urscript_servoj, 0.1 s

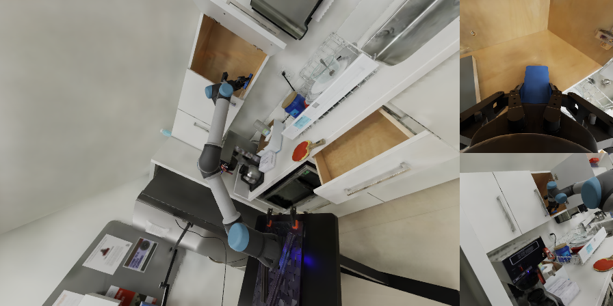R joints -196 -50 36 -126 -90 0, 913 -125 525, 73 -21 -65, -27 -96 0, 45. Camera -50 -759 571, 51 85 -16, 31 -36 -88
servoj([-3.4267, -0.8642, 0.6312, -2.2052, -1.5639, -0.0039])
rq_move(119)

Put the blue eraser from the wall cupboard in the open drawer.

servoj([-3.4761, -0.9848, 0.7481, -2.2036, -1.5258, -0.0359])
rq_move(239)
